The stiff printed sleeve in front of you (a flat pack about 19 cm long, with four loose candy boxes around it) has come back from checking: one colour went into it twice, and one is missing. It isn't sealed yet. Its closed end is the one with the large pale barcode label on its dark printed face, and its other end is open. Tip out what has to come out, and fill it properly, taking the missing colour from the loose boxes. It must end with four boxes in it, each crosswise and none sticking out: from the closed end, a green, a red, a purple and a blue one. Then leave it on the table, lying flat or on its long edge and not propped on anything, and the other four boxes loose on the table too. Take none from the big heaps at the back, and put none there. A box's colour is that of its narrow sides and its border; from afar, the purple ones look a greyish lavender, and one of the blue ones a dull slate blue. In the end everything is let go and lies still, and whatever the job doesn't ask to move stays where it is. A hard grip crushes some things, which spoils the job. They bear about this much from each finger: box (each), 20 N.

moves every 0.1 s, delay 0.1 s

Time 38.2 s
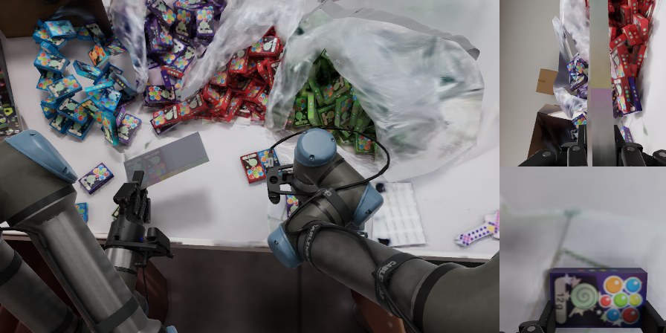C564 R533750347500600500494500600073 L438718356510506599521597492023

hold
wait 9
R500499500500500500515
R500499500500500500515
R500499500500500500515
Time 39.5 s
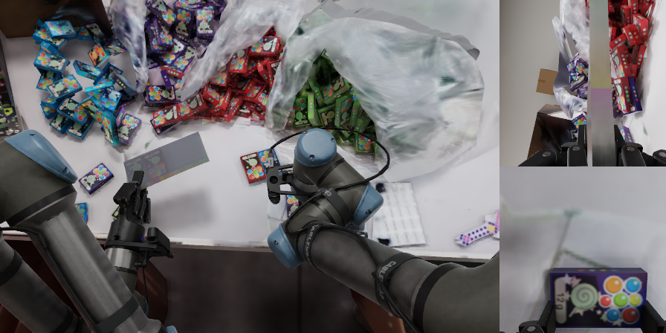C564 R533750347500600500494500600079 L438718356510506599521597492023

hold
hold
hold
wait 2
R500500500500500500484
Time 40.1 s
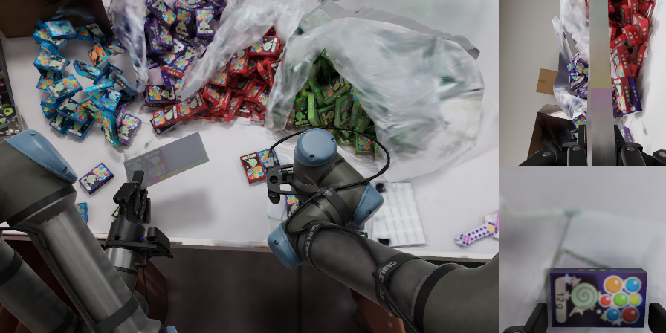C564 R533750347500600500494500600087 L438718356510506599521597492023

R500500500500500500484
R500500500500500500484
hold
hold
